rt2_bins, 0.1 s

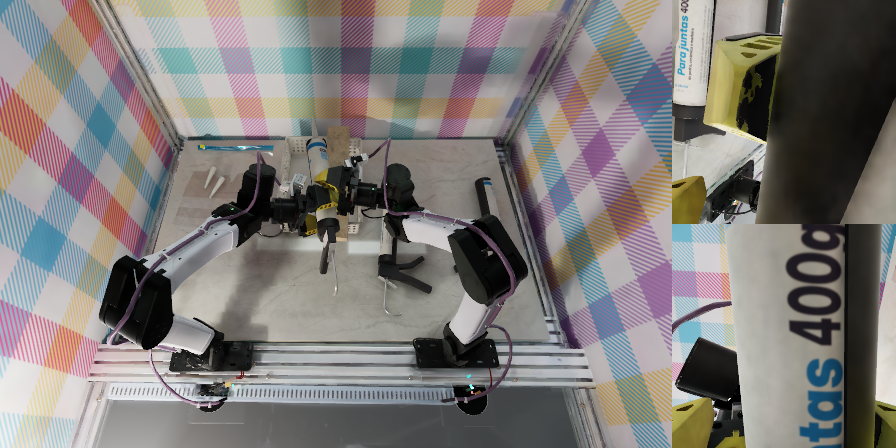R 331 27 271, 15 99 4, 6 3 -100, 71. L 282 9 240, 14 -93 -34, 9 -33 94, 77. Camera -189 -9 980, 51 0 -86, -1 -100 -1

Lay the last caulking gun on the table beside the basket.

0 128 128 128 128 128 129 178 127 138 131 128 128 127 56
